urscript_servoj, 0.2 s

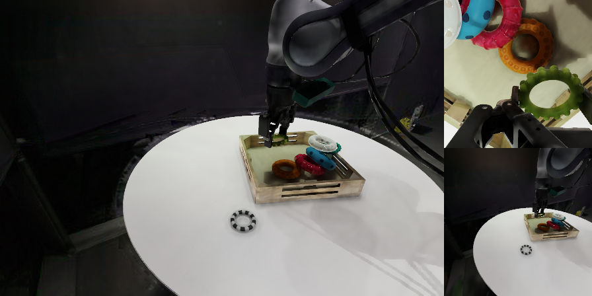R joints 7 32 10 -91 -11 125 8, 679 173 113, 3 -3 -100, -25 97 -4, 66. Camera 270 568 406, 77 -41 -49, -48 -87 -4
servoj([0.1198, 0.5584, 0.1701, -1.5917, -0.1886, 2.1745, 0.1350])
rq_move(63)

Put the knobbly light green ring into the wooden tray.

servoj([0.0826, 0.6479, 0.1212, -1.4413, -0.1256, 2.1026, 0.2622])
rq_move(178)
